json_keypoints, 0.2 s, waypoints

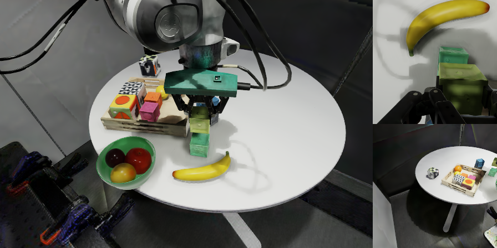R 538 -194 137, -1 -1 -100, -48 88 -1, 48. Camera 214 -417 498, 55 47 -69, 62 -79 -4
{"arm": {"points": [538.7, -192.1, 256.8, 553.9, -223.6, 137.0, 521.6, -163.8, 136.5]}}

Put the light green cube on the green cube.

{"arm": {"points": [536.3, -194.2, 240.3, 541.7, -206.0, 120.3, 530.3, -181.0, 120.4]}}
